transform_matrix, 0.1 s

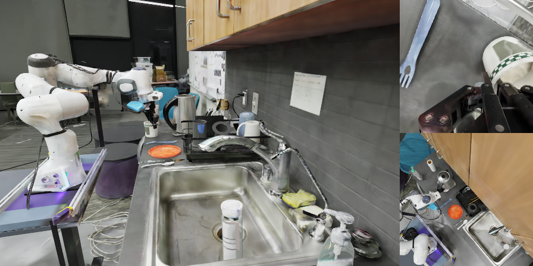R 390 306 192, 18 15 -97, -45 89 6, 8. Camera 374 -1026 556, 20 93 -30, 98 -21 -1
matrix: -0.874 -0.453 0.177 0.390 -0.430 0.890 0.153 0.306 -0.227 0.058 -0.972 0.192; gripper: 0.008

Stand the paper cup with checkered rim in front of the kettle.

matrix: -0.870 -0.447 0.209 0.402 -0.420 0.893 0.160 0.309 -0.258 0.051 -0.965 0.192; gripper: 0.000
